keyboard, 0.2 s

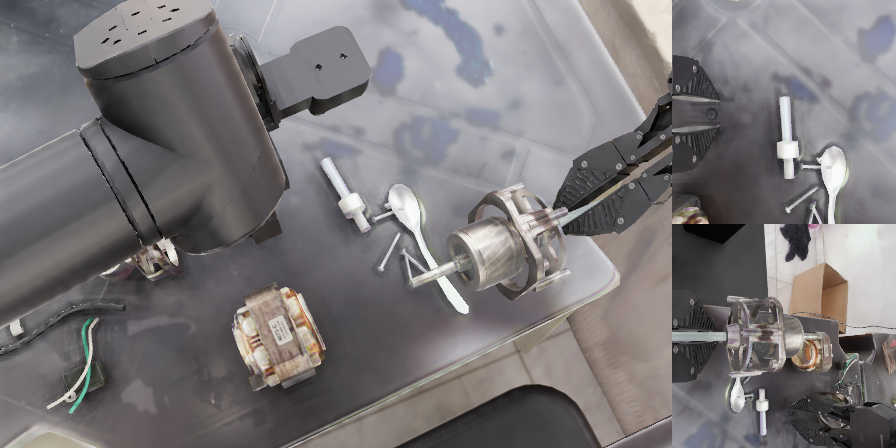R 190 713 194, -63 68 -38, -43 9 90, 8. L -74 797 227, 1 100 0, 42 -1 -91, 24. Camera 821, 0 97 25, 100 0 0

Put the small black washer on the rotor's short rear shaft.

R> x8 L> f2 x1
